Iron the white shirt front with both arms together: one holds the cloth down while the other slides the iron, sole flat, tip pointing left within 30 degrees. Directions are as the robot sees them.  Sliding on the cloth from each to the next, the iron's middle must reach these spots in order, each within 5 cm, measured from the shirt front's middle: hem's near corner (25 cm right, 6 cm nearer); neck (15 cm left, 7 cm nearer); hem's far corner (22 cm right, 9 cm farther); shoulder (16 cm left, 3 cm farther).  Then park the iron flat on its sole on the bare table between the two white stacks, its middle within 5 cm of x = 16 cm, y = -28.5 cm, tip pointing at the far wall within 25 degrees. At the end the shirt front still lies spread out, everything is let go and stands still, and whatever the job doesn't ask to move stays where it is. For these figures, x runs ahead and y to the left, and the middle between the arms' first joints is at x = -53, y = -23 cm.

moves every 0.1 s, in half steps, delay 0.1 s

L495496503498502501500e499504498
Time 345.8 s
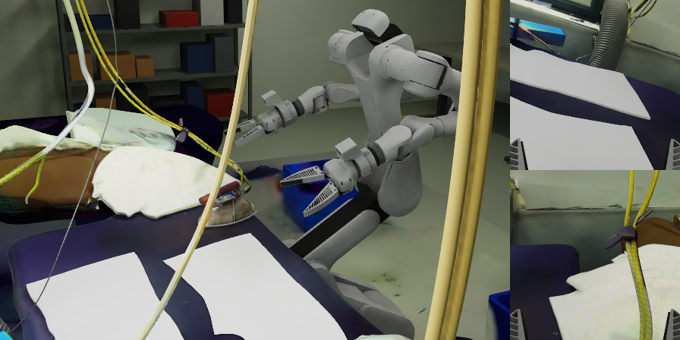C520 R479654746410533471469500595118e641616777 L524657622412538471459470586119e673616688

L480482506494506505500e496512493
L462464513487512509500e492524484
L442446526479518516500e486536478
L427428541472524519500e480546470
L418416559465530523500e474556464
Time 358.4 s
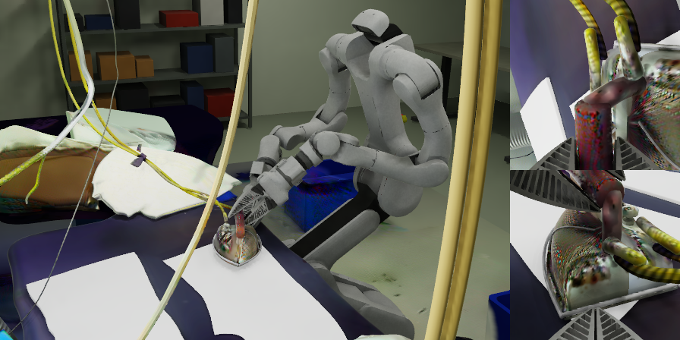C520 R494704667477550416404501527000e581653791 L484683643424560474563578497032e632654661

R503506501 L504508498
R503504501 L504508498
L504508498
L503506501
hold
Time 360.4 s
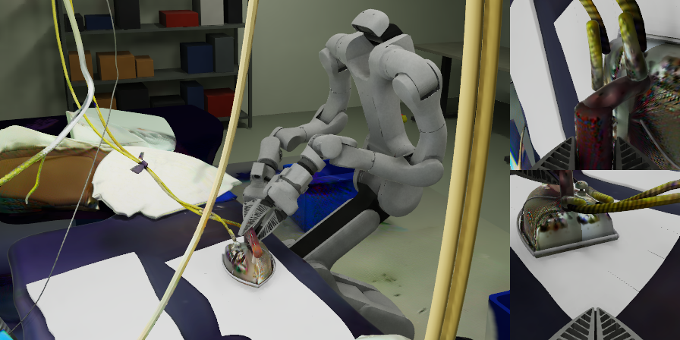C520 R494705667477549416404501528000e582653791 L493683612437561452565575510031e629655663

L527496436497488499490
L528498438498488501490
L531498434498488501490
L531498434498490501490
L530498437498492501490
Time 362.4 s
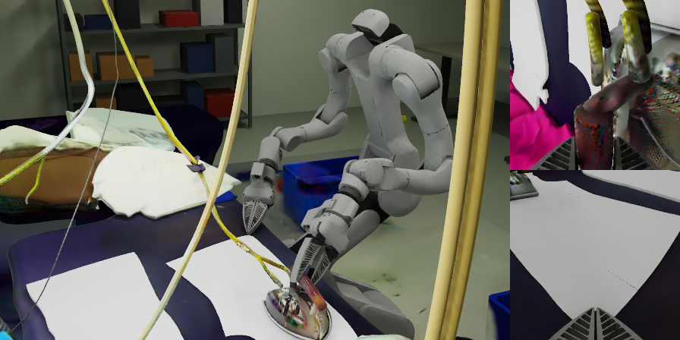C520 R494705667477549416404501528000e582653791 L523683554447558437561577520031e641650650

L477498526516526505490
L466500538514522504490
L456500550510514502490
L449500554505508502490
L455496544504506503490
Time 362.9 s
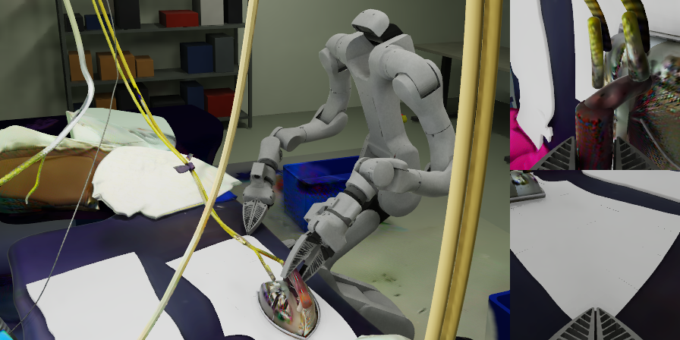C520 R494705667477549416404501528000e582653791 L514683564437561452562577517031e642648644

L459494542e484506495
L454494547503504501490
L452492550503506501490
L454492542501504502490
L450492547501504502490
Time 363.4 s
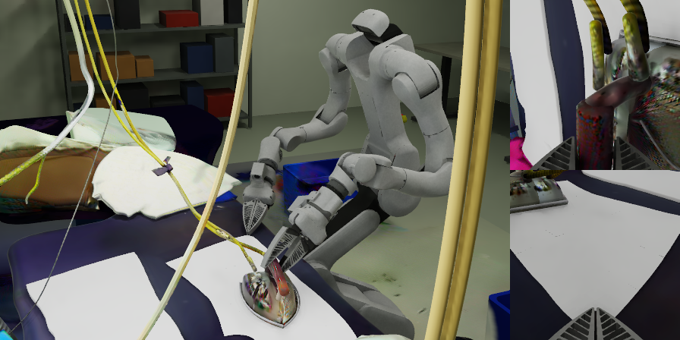C520 R494705667477549416404501528000e582653791 L504684575435562456562577516031e637651645

L453490548
L454490545501504502490
L450490547502504504490
L453492543
L454496542503504501490
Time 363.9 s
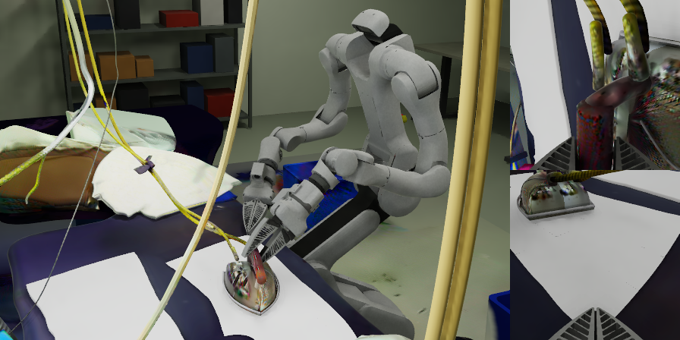C520 R494705667477549416404501528000e582653791 L492683588432562460562577514031e629654646

L452494546
L452492546501504502490
L452492546504504503490
L451494544503504501490
L452494546
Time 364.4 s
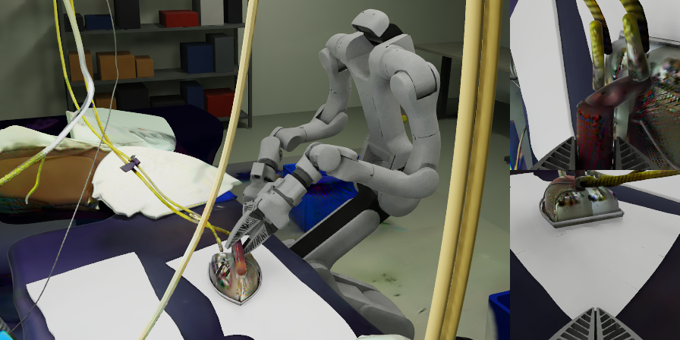C520 R494705667477549416404501528000e582653791 L481683600431562464563577513031e620656648

L452494546501504502490
L450494547502504504490
L452494546
L452494546503504501490
L449494549503504501490
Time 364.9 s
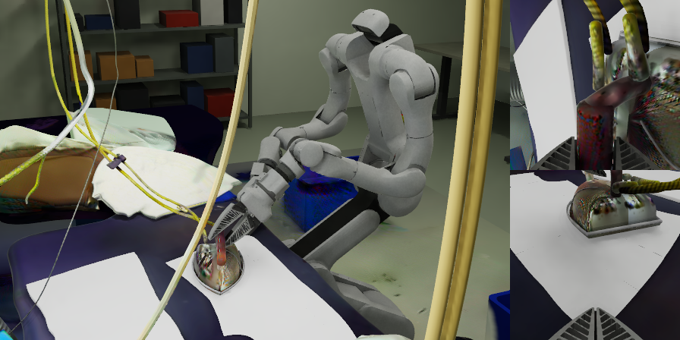C520 R494705667477549416404501528000e582653791 L470683612429562467563577511031e611657651

L451494548503504501490
L457494543504504503490
L463496533
L467496531501502502490
L472496528
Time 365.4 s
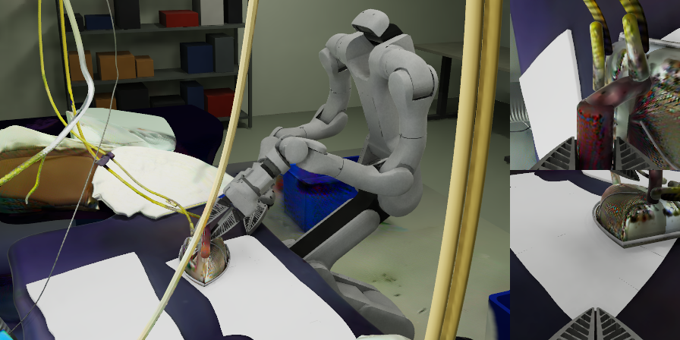C520 R494705667477549416404501528000e582653791 L460683622428563470563577511031e603658653

L481494519
L484496513501502502490
L484496513
L485498515
L486498516
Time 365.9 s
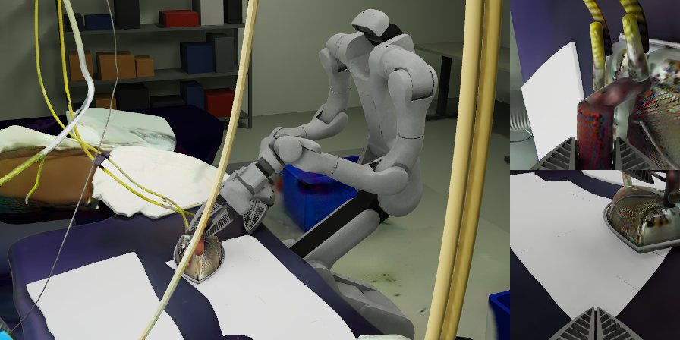C520 R494705667477549416404501528000e582653791 L457683625427562471562577510031e600657654

L488498511
L488496511503502501490
L489498510
L492500511
L493502508
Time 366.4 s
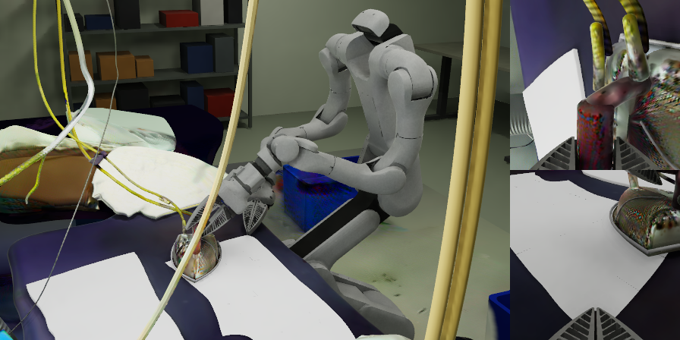C520 R494705667477549416404501528000e582653791 L455684626427562471562577510031e599657655

L495500507
L497498506
L497498506
L497498506
L497498506
L497498506
L498498505
L499498503
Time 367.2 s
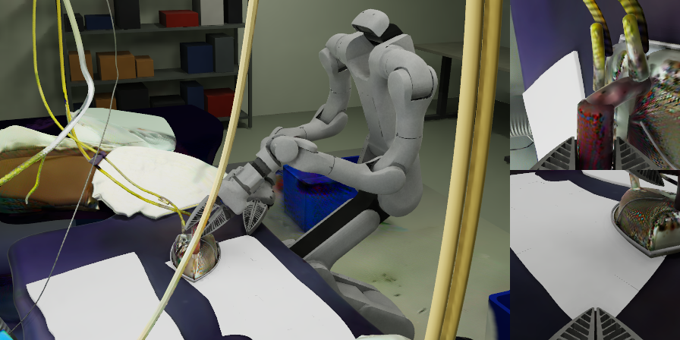C520 R494705667477549416404501528000e582653791 L455684627427562472562578510031e599657655

hold
hold
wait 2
L509496491489488501490
L515494481480476501490
L527498456480472501490
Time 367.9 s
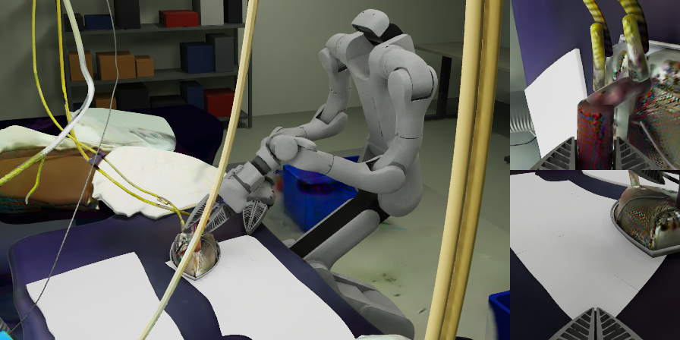C520 R494705667477549416404501528000e582653791 L455683626429560463561579510031e599657656

L537502442483474502490
L541502431488482502490e523502483
L543504432493490499490e528502467
L543504428495492498490
L544502425493492499490
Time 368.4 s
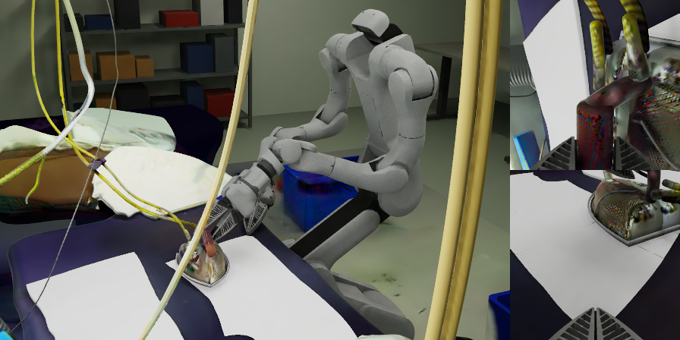C520 R494705667477549416404501528000e582653791 L464683612434556449558580512031e602658657

L542500430496492500490
L542500430495492498490
L542498430495492498490
L542498430495492498490
L542498430494492501490
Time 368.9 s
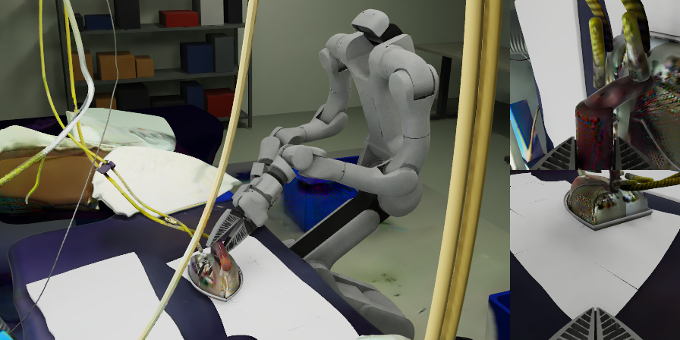C520 R494705667477549416404501528000e582653791 L473683596438555444558580515031e609658652

L541498431494494501490
L544498429495494498490
L544498429495492498490e523498492
L542498430495492498490e520498496
L542498433495492498490
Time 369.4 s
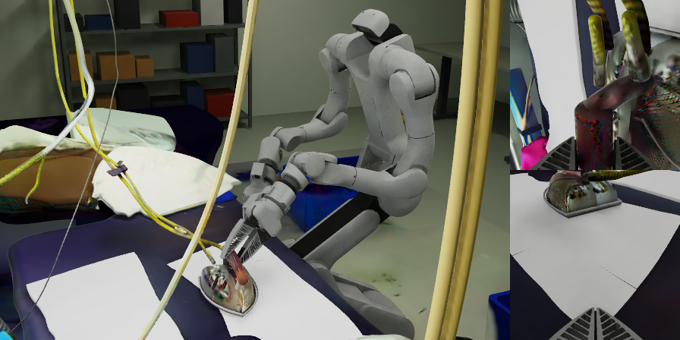C520 R494705667477549416404501528000e582653791 L482683581441553439556581516031e615657649

L540496434495492498490
L541496431495492498490
L542494430496494500490
L542494430493494499490
L542496430493492499490
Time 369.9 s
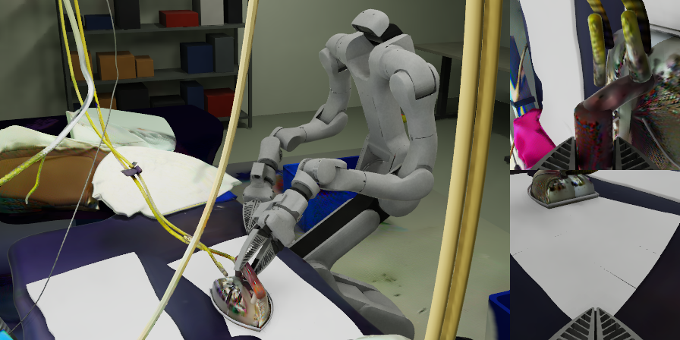C520 R494705667477549416404501528000e582653791 L492683566445552435555581518031e619656646

L542496430495492498490
L543498432495492498490
L539498437495494498490
L532498445495494498490
L531498452496494497490
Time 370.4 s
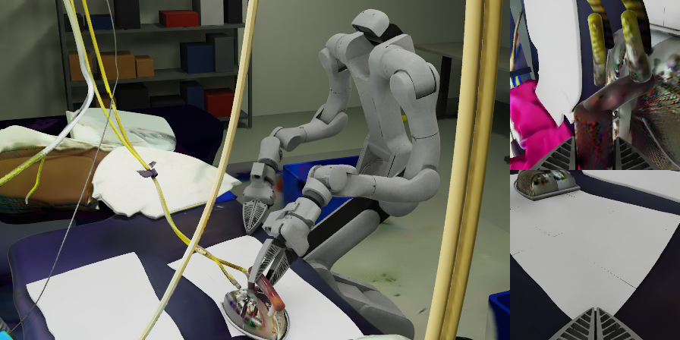C520 R494705667477549416404501528000e582653791 L500683552448550431554582519031e622655642

L526498459
L522498468
L517498473495498498490
L516498474
L517498473496496497490
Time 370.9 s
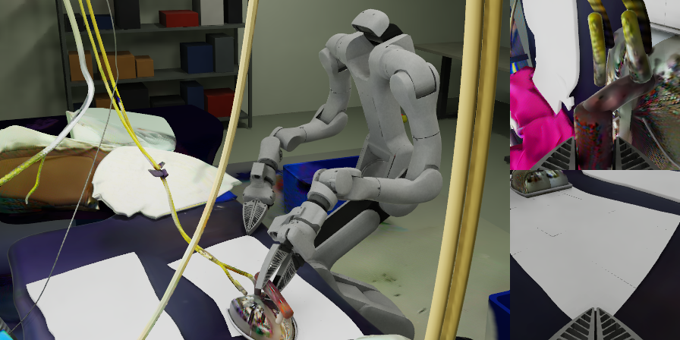C520 R494705667477549416404501528000e582653791 L503683546449550430554582519031e623654640

L519500476
L516500478
L517498477
L515502481496496497490
L515506481495494498490
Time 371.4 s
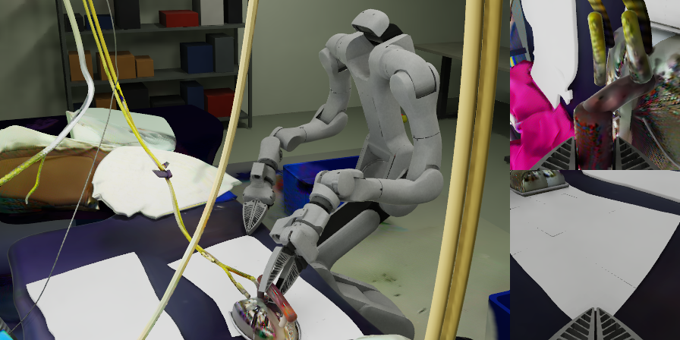C520 R494705667477549416404501528000e582653791 L504683544450550429554582520031e624654640

L514504484495494498490
L513502486496496497490
L512502489
L512502489
L512502489
L512502489
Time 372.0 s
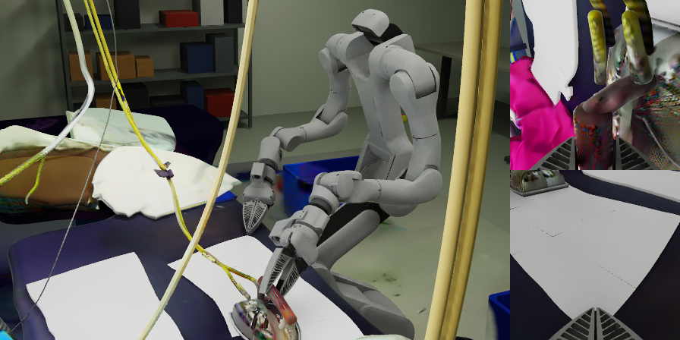C520 R494705667477549416404501528000e582653791 L504683543451549428553582520031e623654640

L511502492
L508502494
L506502495
L507502496
L505502497
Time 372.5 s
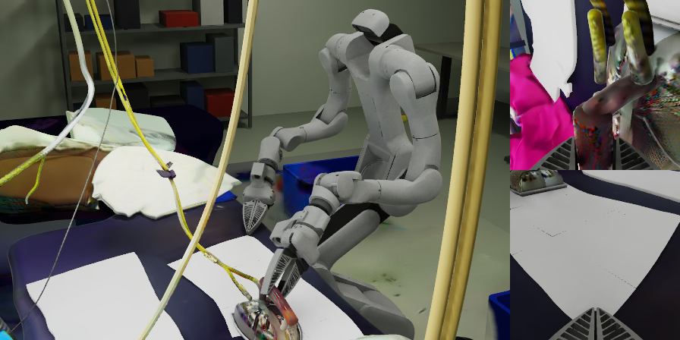C520 R494705667477549416404501528000e582653791 L505683542452549427554582519031e623654640

hold
hold
hold
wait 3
R500494500 L500486500
R500488500 L498472501502502499490
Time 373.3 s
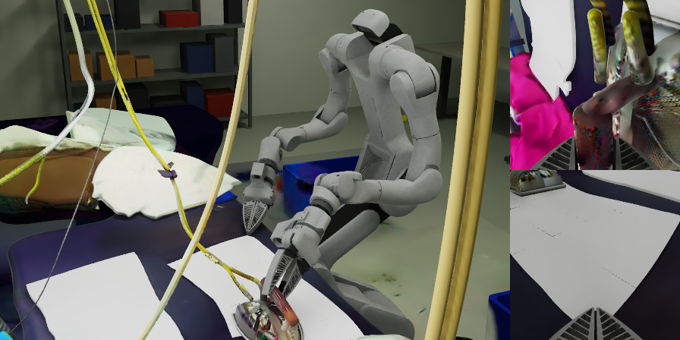C520 R494705667477550416404501528000e582653791 L506683542453549427554582520031e624654640

R499474503 L488460511503506501490
R499464507 L473450521500510504490
R504454516 L455450544498518505490
R507448526 L448460559497522504490
R508466519 L458476549499516503490
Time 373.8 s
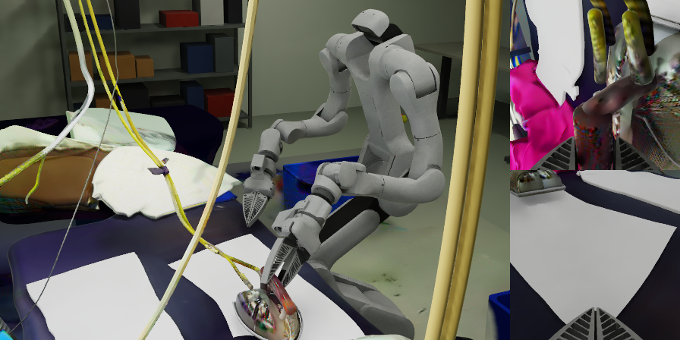C520 R494695670476549416404501528000e582652793 L503676548448550431557581516031e625653638

R508474519500500500540 L458484549499516503490
R508472528500500500540 L452486559500520504490
R510468531500500500540 L441486576500526504490
R511478521502500499540 L453482556500518504490
R512480527499500498540 L455480553500518504490
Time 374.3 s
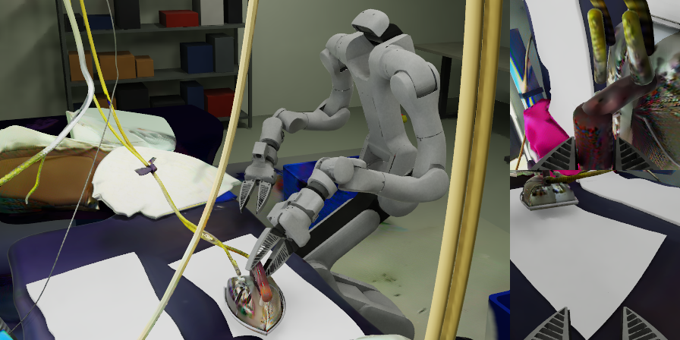C520 R496689676476550417404500528058e585650798 L495677559440551439559580509031e627652638

R512474539499498498540 L448480564500522504490
R516472543500498500540 L440482579500526504490
R513480529500498500533 L454482558498518505490
R515486524499500498518 L456480557498518505490
R510482528498500501507 L450480565500522504490
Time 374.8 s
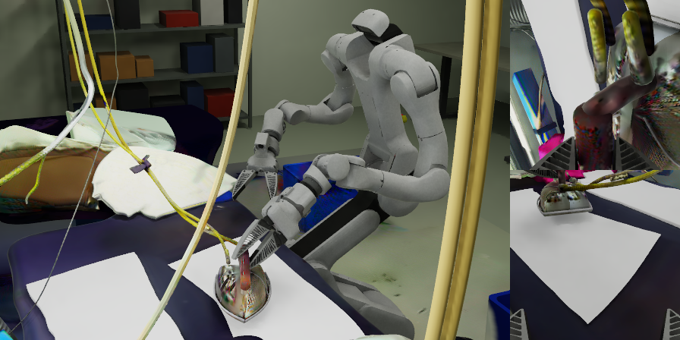C520 R498684685476550417404501528117e588647803 L487676571432551447560580501031e627652636

R512482532 L442478578500526504490
R511488521 L452476559500518504490
R509490513 L452474559501518506490
R506490511 L448476568501522506490
R507490512 L440478584501526506490
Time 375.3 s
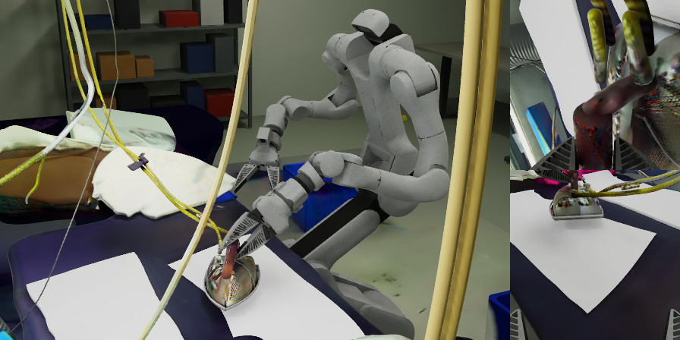C520 R499682691476550417404501528118e592644806 L478676585425552459559580492031e625651634

R505490509 L455478560501518506490
R504494503 L456480557500518504490
R502494499 L450480567500522504490
R501494497 L442480583503526505490
R499494498 L455478560503518505490
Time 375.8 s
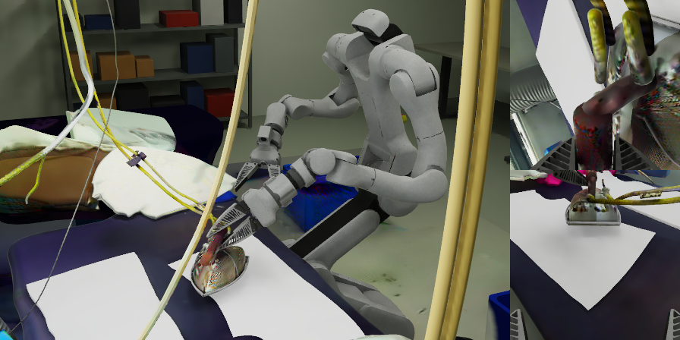C520 R500682692476550417404501528118e593643807 L469675599419552471557580483031e621651631

R499494498 L455478560501518506490
R499496498 L451480571501522506490
L445480585503526505490
L457478564503520505490
L457476561503518505490
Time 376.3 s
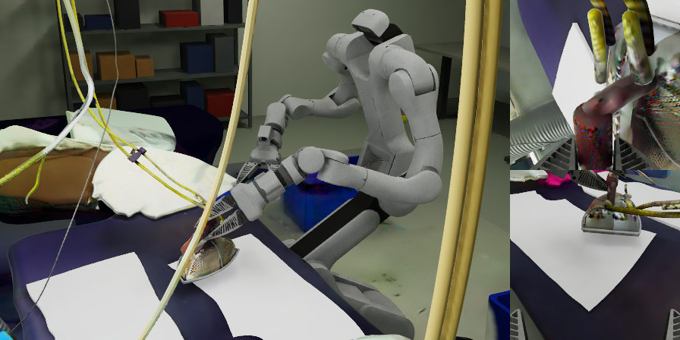C520 R500681692476550417404501528118e593643807 L461674611416551483554580475031e616650628

L451476571502522504490
L445476588503526505490
L458476563503518505490
L460476562503518505490
L453476574503522505490
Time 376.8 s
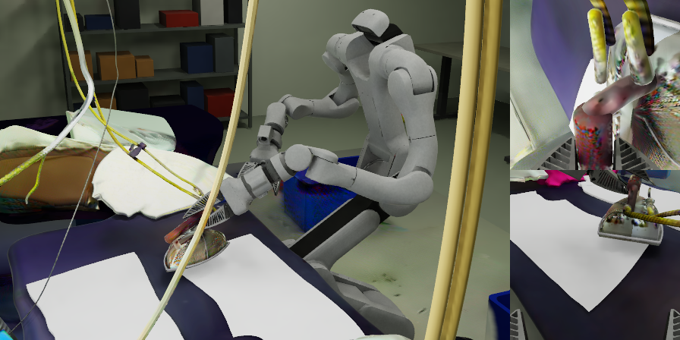C520 R500681692476550416404501528118e593643807 L453674622415552494551580468031e608649625

L448476586503526505490
L459472564503520505490
L460472562503518505490
L453474574505522504490
L450472590505526506490
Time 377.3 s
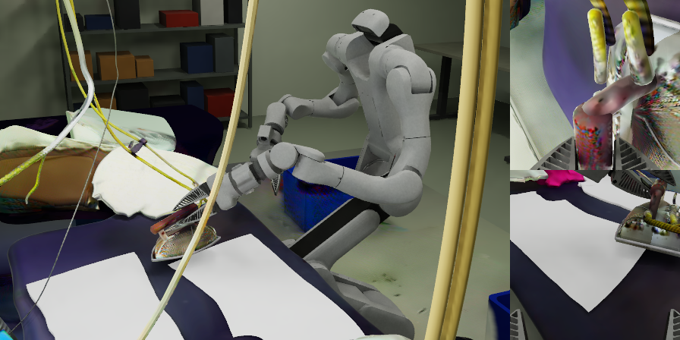C520 R500681692476550416404501528118e593643807 L444674636415552507546580460031e599648622

L460470566504520507490
L461472563503518505490
L456476575505522504490
L450472590505526506490
L461470568505520506490
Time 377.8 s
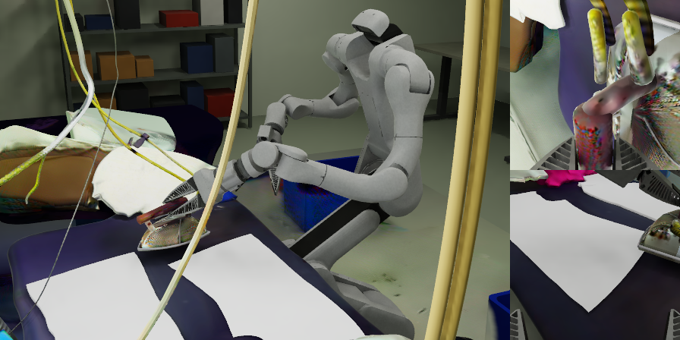C520 R500681692476550416404501528118e593643807 L435674650417552520539580453031e588644620

L463476567505518504490
L460484578505522504490
L462482574505520506490
L465482557505516506490
L465490559505516504490
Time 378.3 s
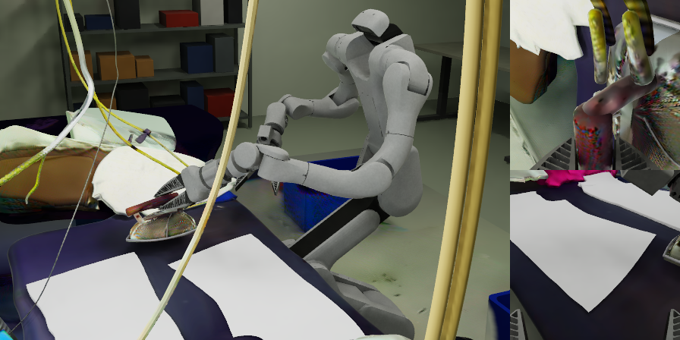C520 R500681692476550416404501528118e593643807 L427676661420552531532580450031e578640619

L478486552505514504490
L482488539505510504490
L485498535505508504490
L490494532505508504490
L493492526505506504490
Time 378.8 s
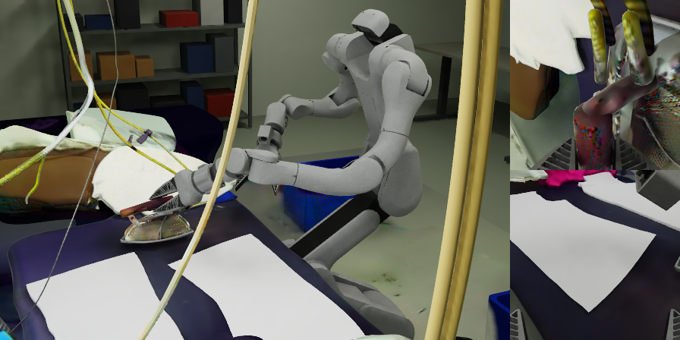C520 R500681692476550416404501528118e593643807 L424680666422552535529580448031e573638620

L494496523505504504490
L498502522504504503490
L497492520506502503490
L495488521506502503490
L495488521505502504490
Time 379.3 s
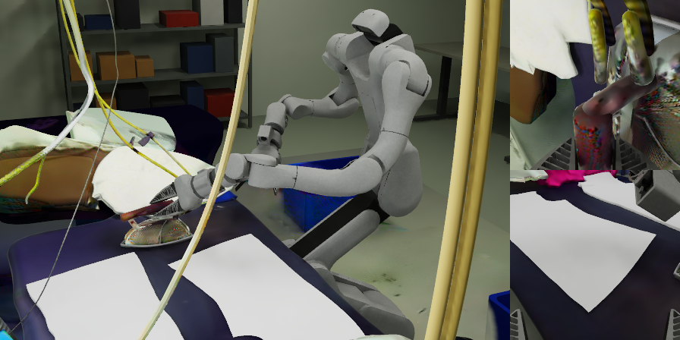C520 R500681692476550416404501528118e593643807 L424684667422552536529580448031e572638620

L495492521505504504490
L497496520504504503490
L499498519
L500502518
L502502517
